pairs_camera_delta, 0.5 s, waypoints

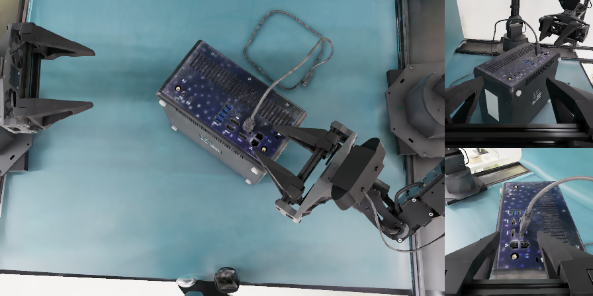R 74 -7 589, -78 -53 32, 60 -79 16, 41. L -197 -100 555, 100 -2 6, 4 98 -22, 73. Camera 819, 0 -20 -98

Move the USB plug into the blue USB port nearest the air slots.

R: position x=-16 y=-16 z=+10 rotation rx=-2.7 ry=+3.9 rz=-0.4 grip=-6 | L: position x=+0 y=+0 z=+0 rotation rx=+0.0 ry=+0.1 rz=+0.0
